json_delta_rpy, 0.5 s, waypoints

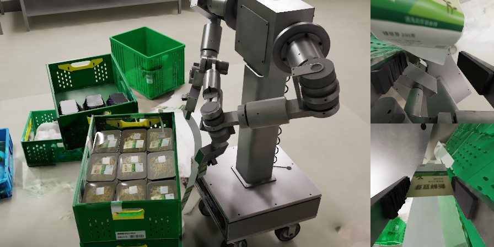R 209 -45 511, 17 -31 -94, 94 34 6, 53. L 274 -91 827, 10 -26 -96, -53 -83 17, 66. Camera 869 1471 1905, -28 -77 -56, -94 34 0

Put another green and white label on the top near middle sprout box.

{"right": {"position": {"x": -1.5, "y": 6.1, "z": 32.1}, "rotation": {"roll": 3.3, "pitch": 1.3, "yaw": -0.4}, "grip": 0.50}, "left": {"position": {"x": 22.8, "y": 47.2, "z": 77.6}, "rotation": {"roll": -3.2, "pitch": -4.4, "yaw": -9.1}}}
